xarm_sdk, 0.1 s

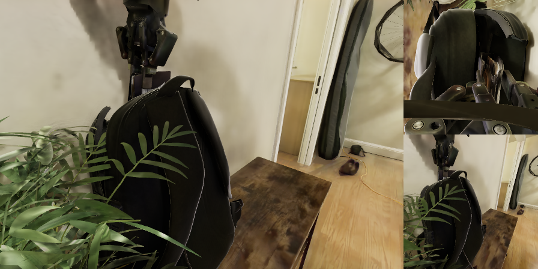R 741 228 457, 8 15 -99, 99 5 9, 28. Camera 410 455 502, 58 -73 -37, -78 -63 2
arm.set_servo_cartesian([741.0, 228.3, 457.1, 174.7, -8.1, 93.7])
arm.set_gripper_position(268)

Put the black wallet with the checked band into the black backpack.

arm.set_servo_cartesian([742.4, 231.5, 453.1, 175.3, -8.0, 93.9])
arm.set_gripper_position(0)
